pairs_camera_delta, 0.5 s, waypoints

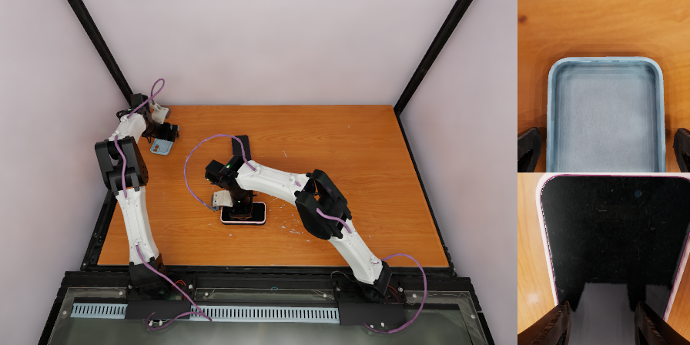R -50 131 881, 5 56 83, 3 -83 55, 40. L -383 -159 1090, 12 6 99, 98 16 -13, 88. Camera 857, -2 -52 -85

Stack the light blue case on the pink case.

R: position x=+11 y=+19 z=+20 rotation rx=-2.2 ry=+3.0 rz=-2.1 grip=-1 | L: position x=+1 y=+0 z=+0 rotation rx=-0.1 ry=+0.1 rz=+0.1 grip=-24
